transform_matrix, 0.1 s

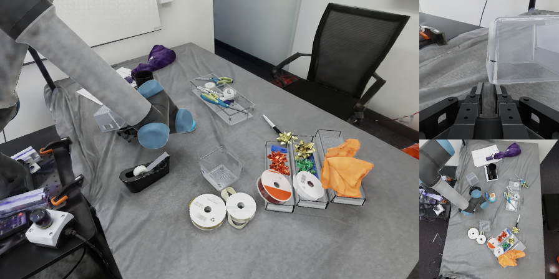R 388 49 26, -56 74 -37, 80 60 0, 13. Camera 286 -715 599, 40 62 -68, 82 -57 -4
matrix: -0.221 0.799 -0.559 0.388 0.296 0.601 0.742 0.049 0.929 -0.001 -0.369 0.026; gripper: 0.013

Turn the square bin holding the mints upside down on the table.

matrix: -0.227 0.799 -0.557 0.402 0.299 0.601 0.741 0.028 0.927 0.002 -0.375 0.024
